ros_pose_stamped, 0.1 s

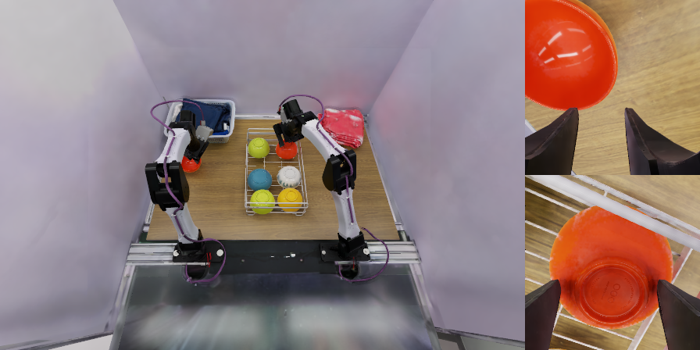R 502 -84 111, 46 19 -87, 40 -92 1, 70. L 397 348 116, 28 3 -96, -42 -89 -15, 34. Camera -165 49 952, 49 -1 -87, -1 -100 1
right_pose: {position: {x: 0.5017, y: -0.0844, z: 0.1111}, orientation: {x: -0.946, y: -0.200, z: -0.252, w: 0.048}}
right_gripper: {position: 0.0699}
left_pose: {position: {x: 0.3973, y: 0.3479, z: 0.1158}, orientation: {x: -0.963, y: 0.226, z: -0.136, w: 0.046}}
left_gripper: {position: 0.0338}

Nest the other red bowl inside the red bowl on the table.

right_pose: {position: {x: 0.5035, y: -0.0845, z: 0.1109}, orientation: {x: -0.945, y: -0.197, z: -0.255, w: 0.051}}
right_gripper: {position: 0.0658}
left_pose: {position: {x: 0.3973, y: 0.3479, z: 0.1158}, orientation: {x: -0.963, y: 0.226, z: -0.136, w: 0.045}}
left_gripper: {position: 0.0362}
